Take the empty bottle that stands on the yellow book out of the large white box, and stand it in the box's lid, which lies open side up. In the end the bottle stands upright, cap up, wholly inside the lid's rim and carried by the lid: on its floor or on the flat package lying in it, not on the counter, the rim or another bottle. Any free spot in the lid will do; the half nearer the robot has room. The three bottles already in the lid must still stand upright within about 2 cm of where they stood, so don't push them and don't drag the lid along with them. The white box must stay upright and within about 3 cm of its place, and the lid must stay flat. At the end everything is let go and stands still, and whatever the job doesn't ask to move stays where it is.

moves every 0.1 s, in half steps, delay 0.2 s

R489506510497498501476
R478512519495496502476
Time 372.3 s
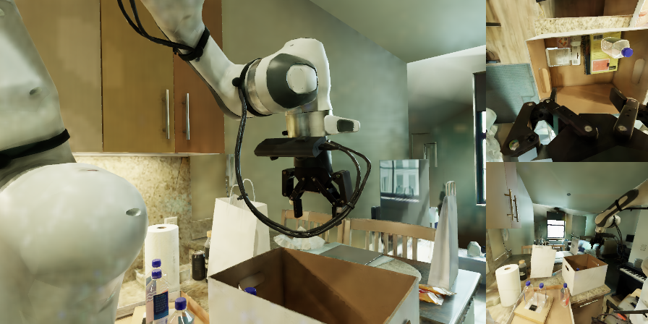C500 R537537394507599512434496575083e443436313

R459522536494496504479
R443530551491496505489
R424540569490496507500
R412546581490496507500
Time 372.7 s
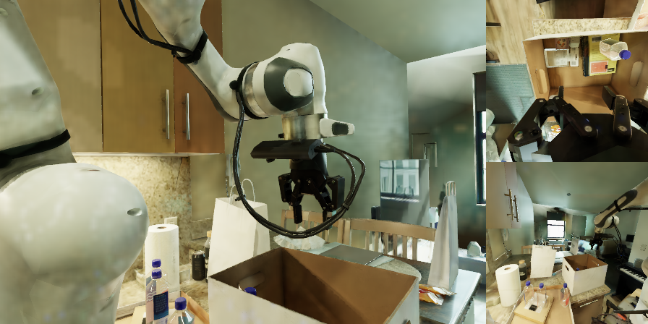C500 R534538397506599510433497574061e443436314

R400558593490496507500
R394566601493496506500
R398582603493498506500
R406594600493498506500
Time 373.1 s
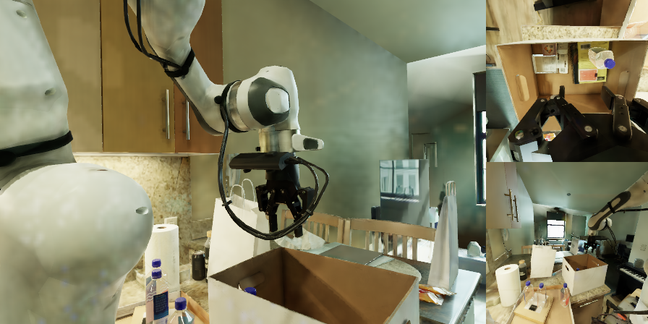C500 R520545408503600505430499571060e446435319

R426604580493498506500
R445608567493498506500
R471598548
R488588536
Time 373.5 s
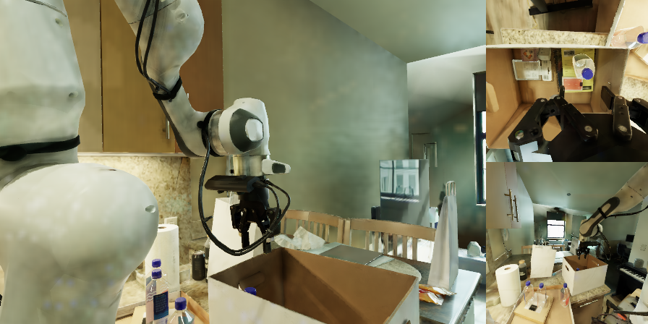C500 R505559420501600500428501569060e450435329

R499564526
R502546521
R503524517
R504508515
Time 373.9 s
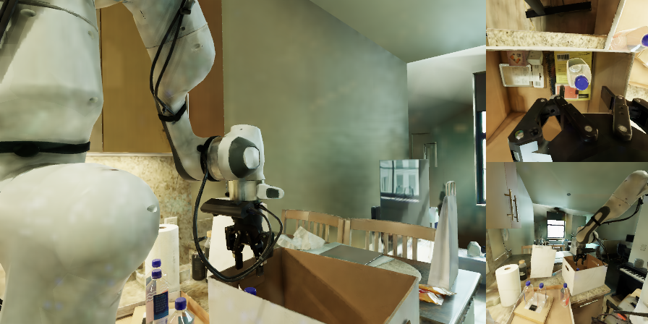C500 R502572423499600498427501569060e456436339

R504500515
R502496514
R503496512
R502498510
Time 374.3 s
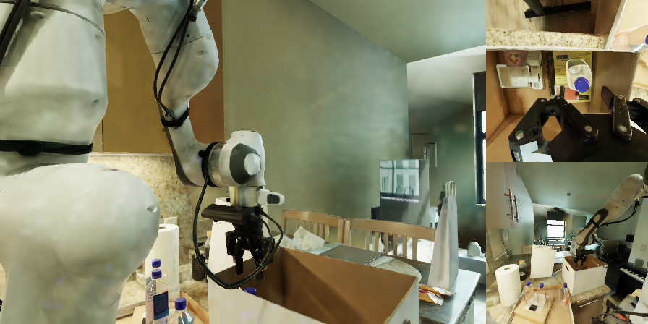C500 R502574424499600498428500569060e458437342

R501500507
hold
hold
hold
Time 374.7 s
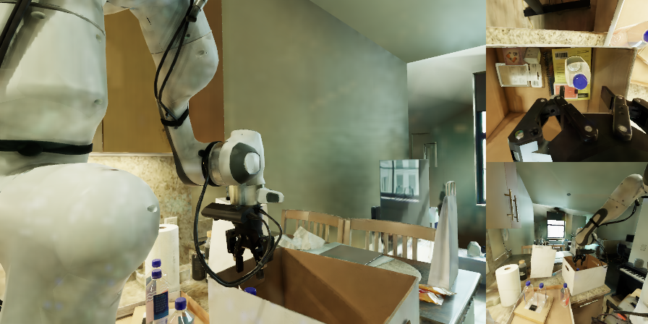C500 R502574426500600499428500569060e458437342

hold
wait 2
R500518500500500500492
R500534500500500500492
R500546500500500500494
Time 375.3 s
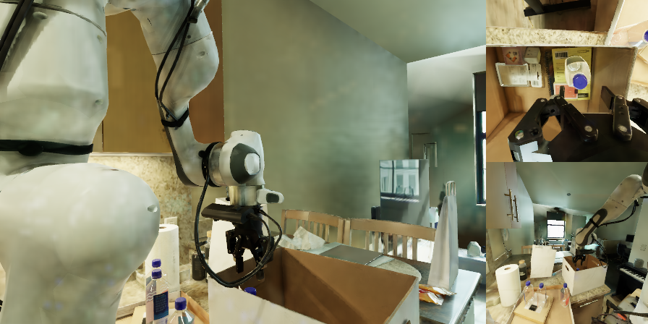C500 R502574426500600499428501569060e458437342

R498548499
R497542497
R497534497
R497526497
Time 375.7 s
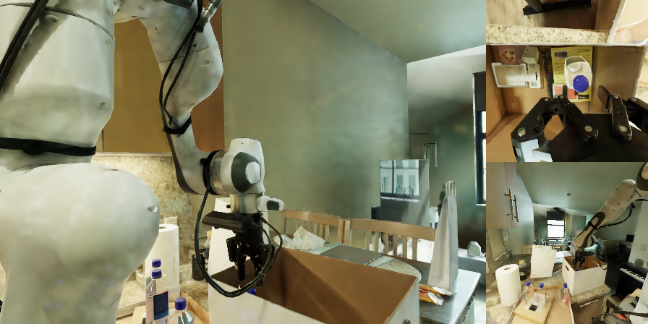C500 R503579426500600499428501569052e460438346

R497522497
R497520497
R497520497
R498516495
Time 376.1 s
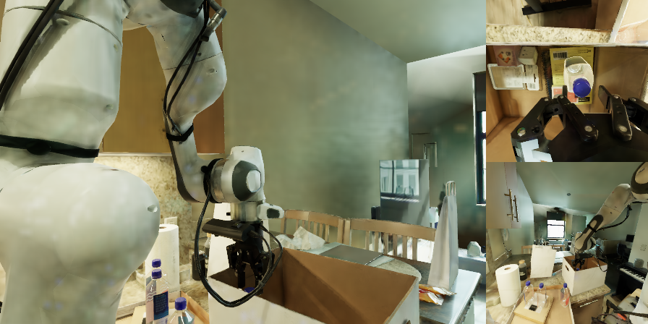C500 R503583427500600499428501569052e462440349

R498512495
R498506495
R498502495
R498500495
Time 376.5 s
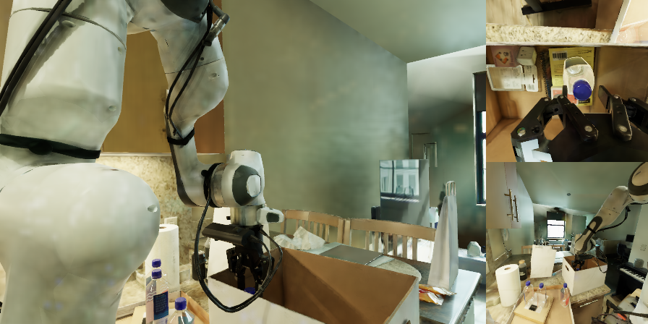C500 R502586427500600499428500569052e463440350

R498500495
R498500495
R498500495
R500500496
R500500496
R500498496
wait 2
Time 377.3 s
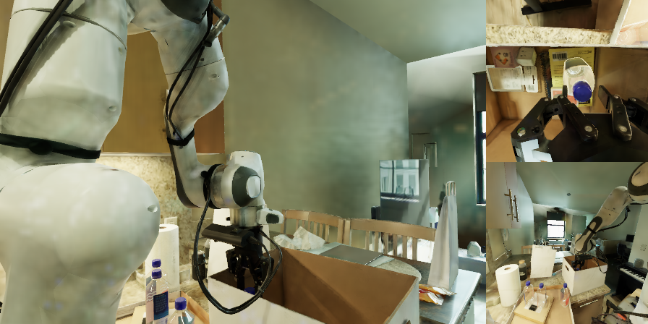C500 R502586426500600499428500569052e463440351

hold
hold
hold
hold
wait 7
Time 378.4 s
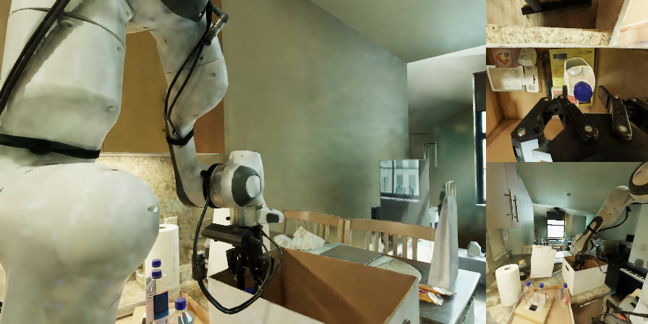C500 R502586426500600499428500570052e463440350

R500502500500500500460
R500502500500500500460
R500502500500500500460
R499500502500500500460
R499500502500500500468
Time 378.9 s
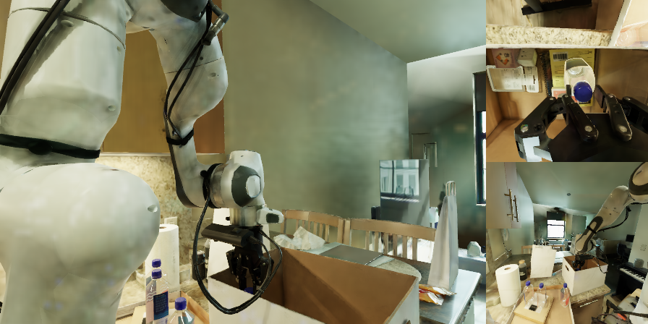C500 R502586426500600499428501570036e463440350

R499500502500500500469
R502500501500500500469
R502500501500500500469
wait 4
R501484503
R501468503
R500440500
R498414499
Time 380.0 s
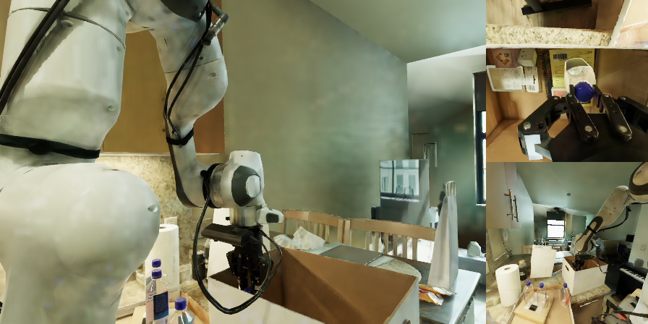C500 R502585426500600499428500569031e463440349

R497382497
R495360496
R493336497498502504490
R489322495500504504490
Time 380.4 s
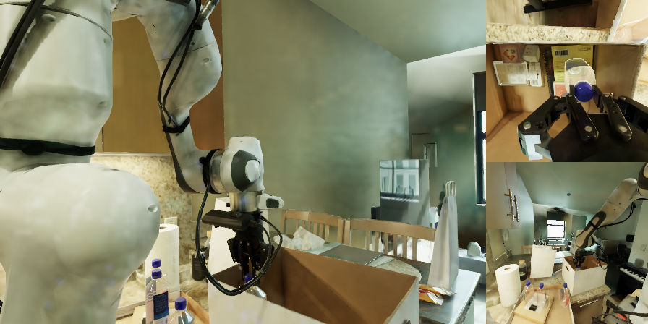C500 R503575427502600500428501570031e458438343

R486316496499506506490
R485314495499506506490
R471318500499506506490
R461322504501508507490
